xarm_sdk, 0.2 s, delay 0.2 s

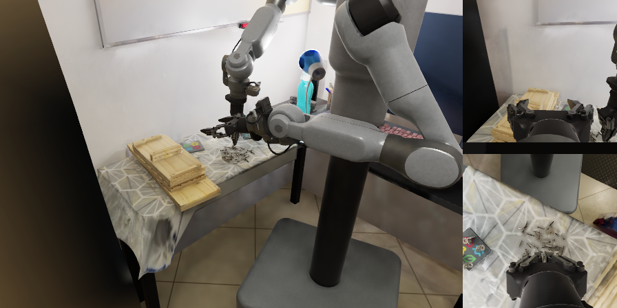R 414 15 55, 4 0 -100, -7 100 0, 10. L 410 200 211, 94 -18 -29, -17 -98 3, 89. Camera -87 1044 682, 39 -77 -51, -89 -45 0
right.set_servo_cartesian([413.6, 14.8, 55.4, 179.9, 2.3, -176.2])
right.set_gripper_position(96)
left.set_servo_cartesian([409.5, 200.0, 210.8, 174.1, -73.2, -4.4])
left.set_gripper_position(850)

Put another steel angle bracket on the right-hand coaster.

right.set_servo_cartesian([405.6, 14.4, 28.8, 180.0, 2.3, -175.0])
right.set_gripper_position(95)
